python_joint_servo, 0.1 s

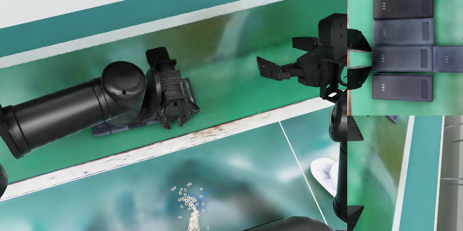R joints 5 -13 -21 -138 12 74 49, 479 -345 122, 77 21 -60, 25 -97 -2, 108. L joints -81 15 -102 -87 164 14 75, 397 -61 15, -4 0 -100, -2 -100 0, 25. Camera 150 12 743, 34 -10 -93, -28 -96 0
right.servo_j([0.079, -0.231, -0.370, -2.408, 0.211, 1.295, 0.849])
right.gripper.move(0.108)
left.servo_j([-1.414, 0.265, -1.773, -1.523, 2.858, 0.250, 1.300])
left.gripper.move(0.025)

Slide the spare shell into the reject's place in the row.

left.servo_j([-1.437, 0.282, -1.754, -1.568, 2.882, 0.231, 1.331])
left.gripper.move(0.024)
